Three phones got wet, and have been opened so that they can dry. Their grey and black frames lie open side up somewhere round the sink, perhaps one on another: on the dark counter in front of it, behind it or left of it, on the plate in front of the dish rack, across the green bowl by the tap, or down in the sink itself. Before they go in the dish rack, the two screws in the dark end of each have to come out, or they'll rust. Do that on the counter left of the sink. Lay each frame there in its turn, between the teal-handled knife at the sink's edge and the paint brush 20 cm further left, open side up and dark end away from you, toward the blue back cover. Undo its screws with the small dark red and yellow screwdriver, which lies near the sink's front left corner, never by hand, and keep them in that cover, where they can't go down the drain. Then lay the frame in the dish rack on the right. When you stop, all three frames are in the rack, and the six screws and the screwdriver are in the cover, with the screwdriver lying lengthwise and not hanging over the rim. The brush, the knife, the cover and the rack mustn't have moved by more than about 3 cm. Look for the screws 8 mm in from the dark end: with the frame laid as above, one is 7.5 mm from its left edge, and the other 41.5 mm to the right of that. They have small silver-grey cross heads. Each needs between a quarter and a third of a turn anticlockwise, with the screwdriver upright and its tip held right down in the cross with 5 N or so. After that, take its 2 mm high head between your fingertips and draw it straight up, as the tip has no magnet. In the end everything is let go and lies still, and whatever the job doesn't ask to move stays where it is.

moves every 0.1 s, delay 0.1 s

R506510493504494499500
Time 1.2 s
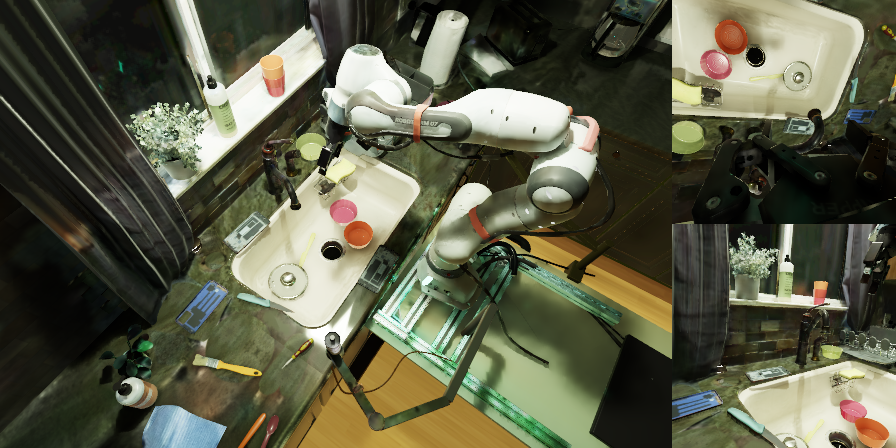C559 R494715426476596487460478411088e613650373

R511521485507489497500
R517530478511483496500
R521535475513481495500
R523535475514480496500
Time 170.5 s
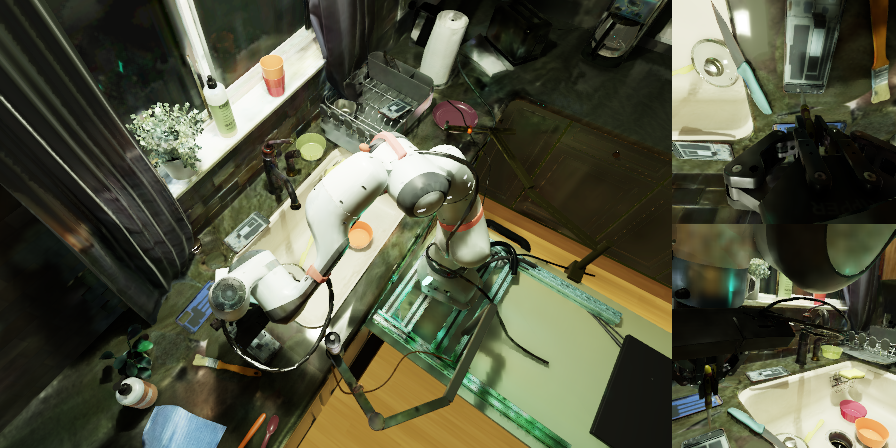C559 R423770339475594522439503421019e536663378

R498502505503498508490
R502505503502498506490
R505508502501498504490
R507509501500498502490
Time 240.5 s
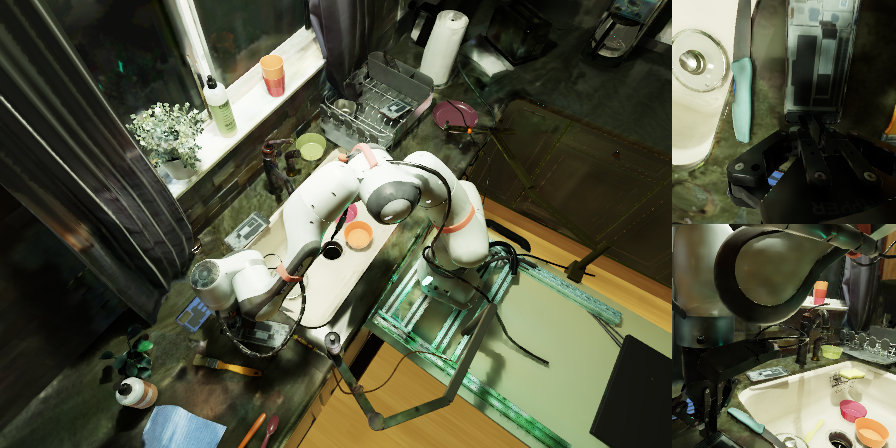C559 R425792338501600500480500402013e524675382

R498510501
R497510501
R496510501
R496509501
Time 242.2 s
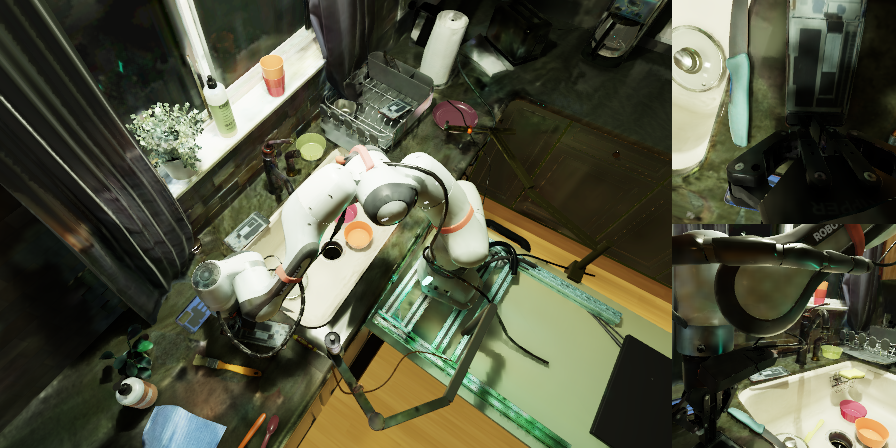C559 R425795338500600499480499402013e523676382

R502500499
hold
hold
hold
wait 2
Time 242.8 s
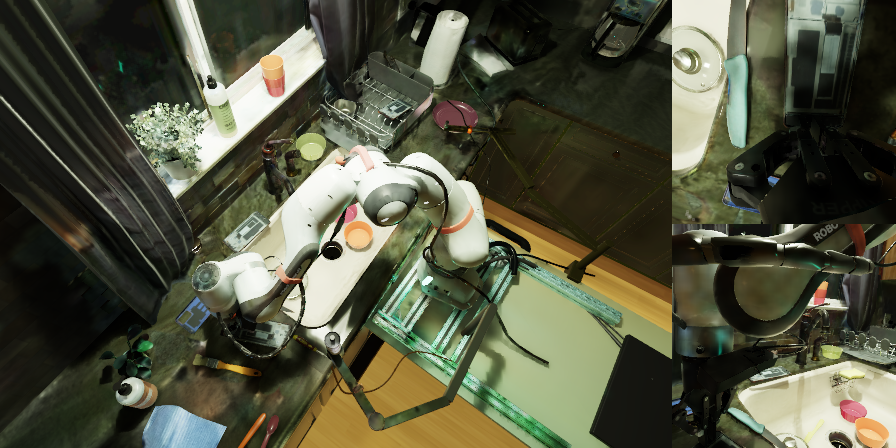C559 R425795338501600499480500402013e523676382

hold
hold
hold
R500499501501499500487
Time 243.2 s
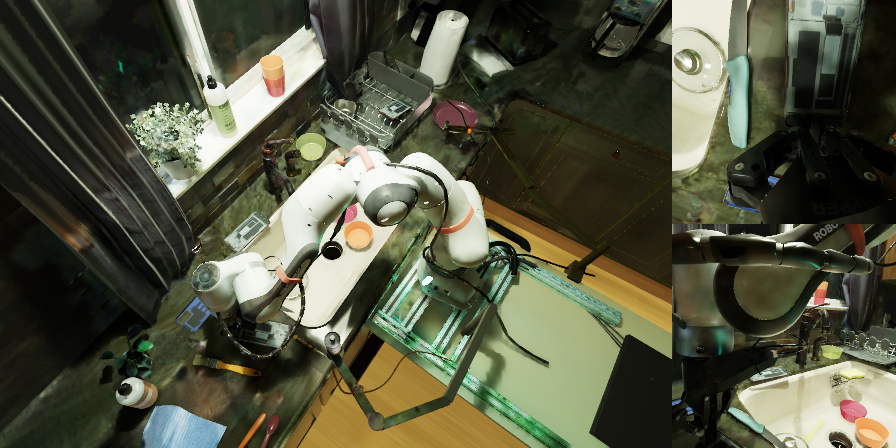C559 R425795338501600500480500402013e523676382

R500499501501499500487
R500500500500499500489
hold
hold
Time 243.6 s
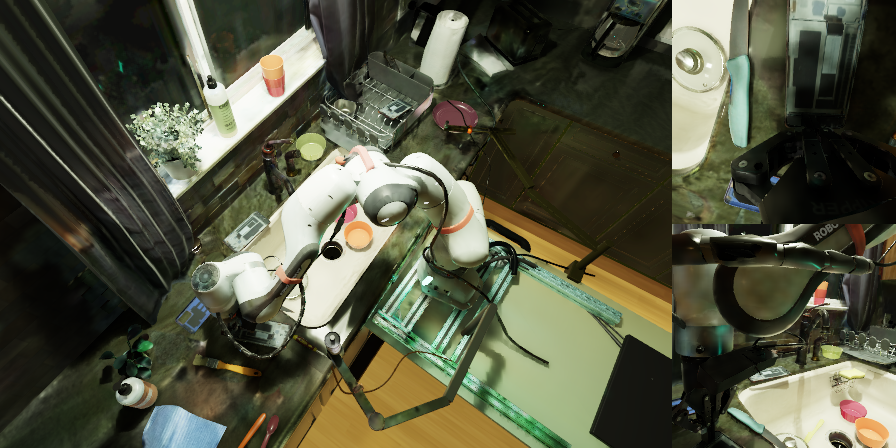C559 R425794338501600500480500402003e523676381

hold
R500499500
R500497500
R500496500
R500495500
R500493500
R501491500
R501488500
R502486499
R503488499
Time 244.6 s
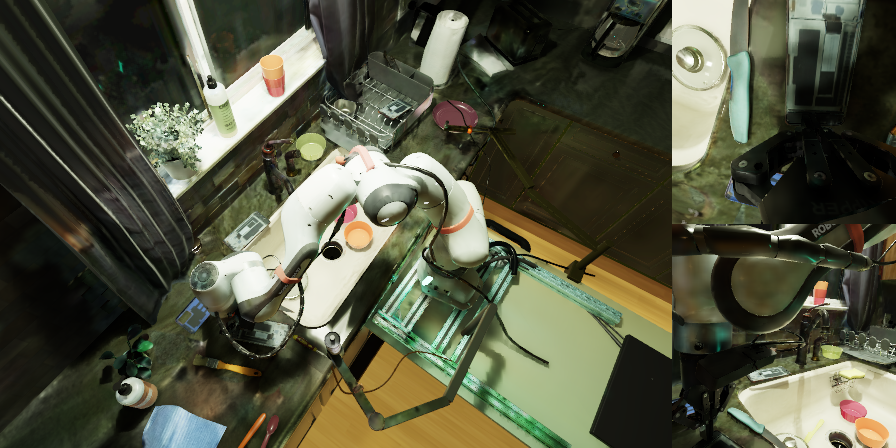C559 R424793338500600500480500402003e523676381

R504490499
R505492498
R505494498
R505495498
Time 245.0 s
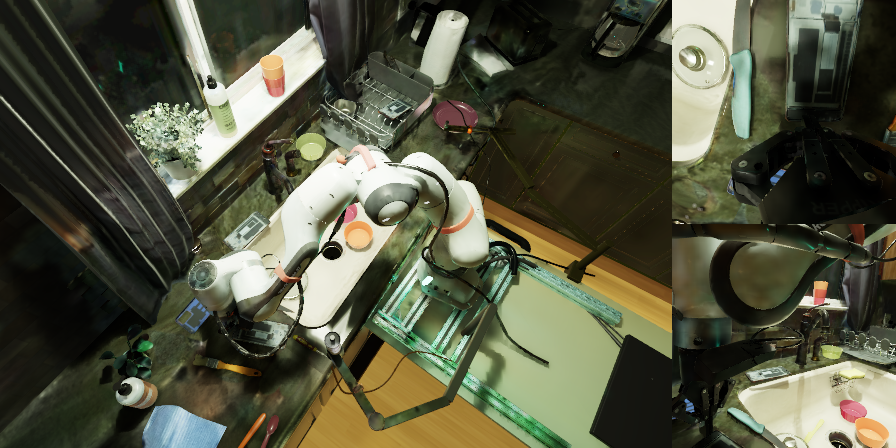C559 R423791338500600501480501402003e523676381

R505496498
R504498499
R504500500
R504501501
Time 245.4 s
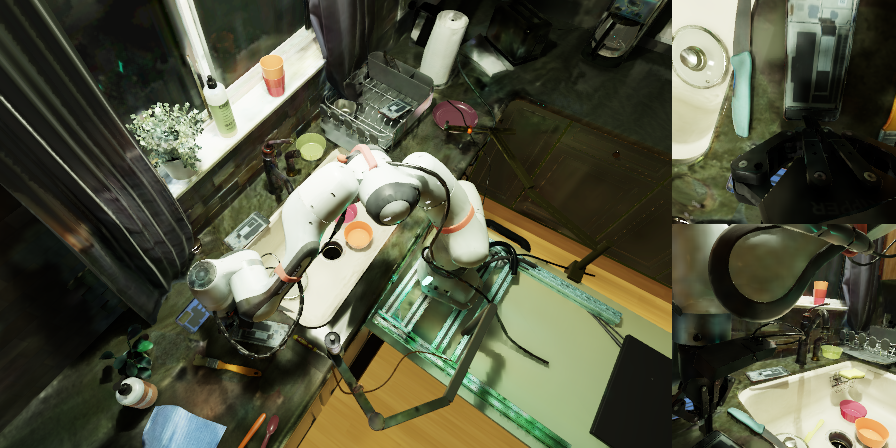C559 R424790337501600500481500402003e524675381

R503502501
R502501502
hold
hold
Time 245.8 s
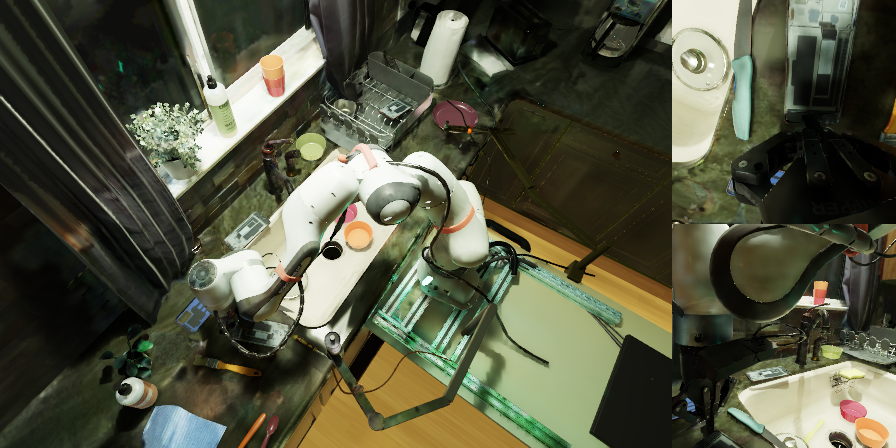C559 R425791338501600500481500402003e524675381

hold
hold
R499500498
R499501498
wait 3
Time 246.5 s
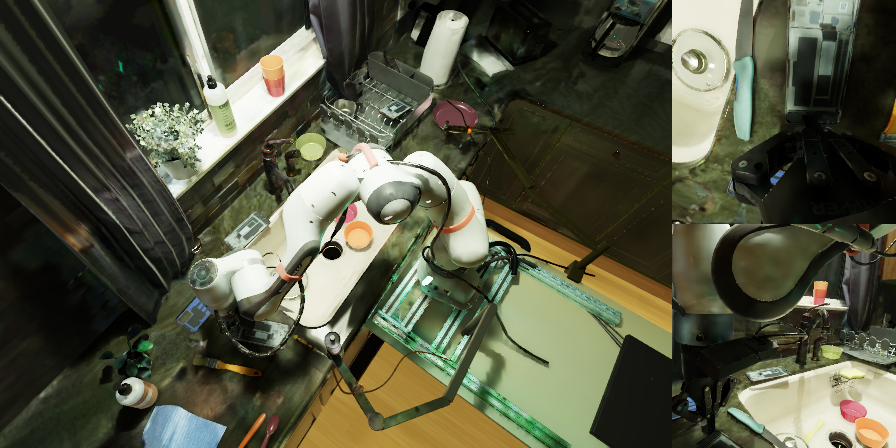C559 R425790338501600500481500402003e524675382

hold
hold
hold
R489501510500505501496
R479500520500509502496
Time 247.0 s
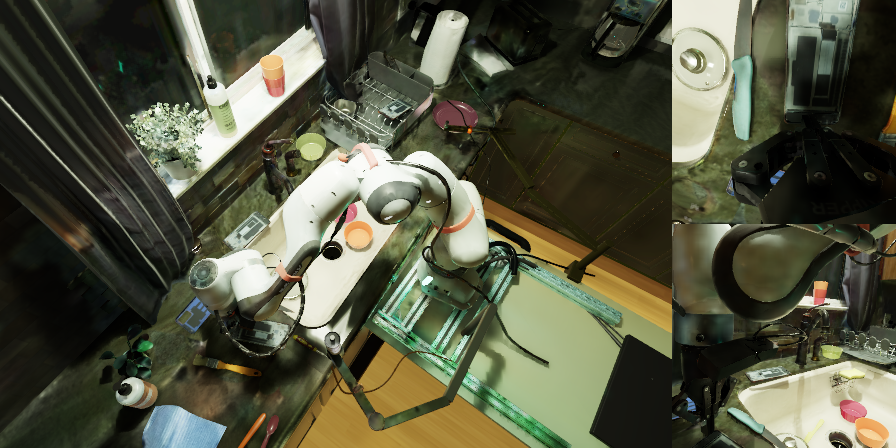C559 R425790338501600500481500402003e524675382

R470501529500512503496
R463501533500514503496
R459502531499515503496
R457504528499516503496
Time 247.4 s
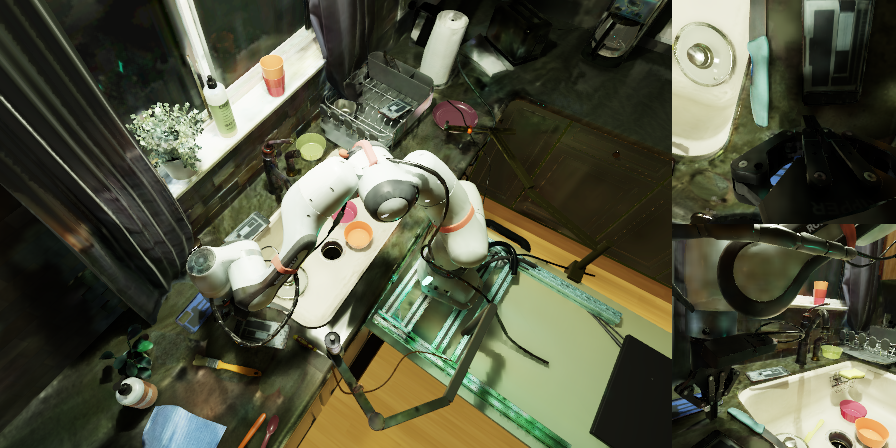C559 R418789348498600500470499405003e523676384

R456506526499516503496
R456507526499516503496
R466507517499512502496
R468507515499511502496
